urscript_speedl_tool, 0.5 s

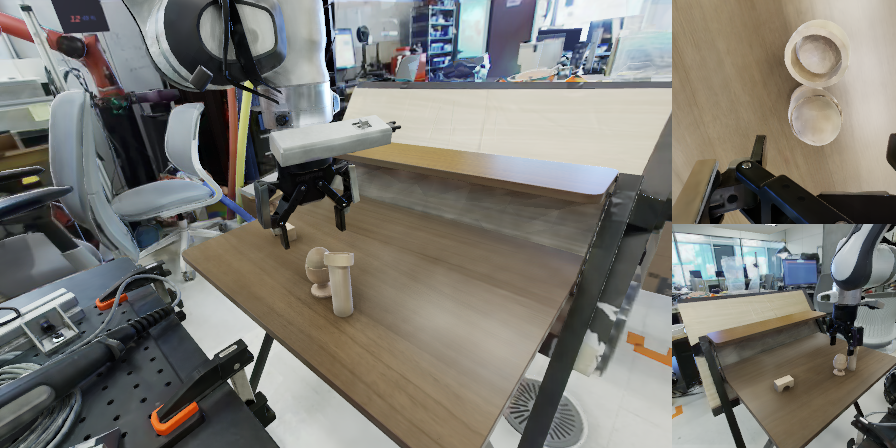R -55 238 431, 0 100 0, -89 0 -46, 88. Camera 336, -4 45 89, 100 9 0

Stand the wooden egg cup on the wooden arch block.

speedl(in_tool([0.002, -0.001, 0.054, 0.00, 0.00, 0.00]), a=5)
rq_move(23)
